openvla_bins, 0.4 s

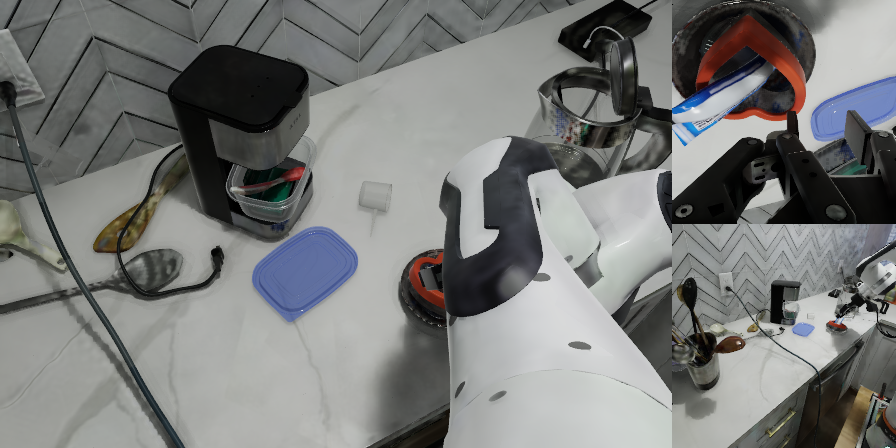R 136 66 769, -42 24 88, -85 24 -47, 39. Camera 779, 0 -59 -81

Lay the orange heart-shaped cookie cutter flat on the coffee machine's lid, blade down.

129 130 139 124 128 128 112
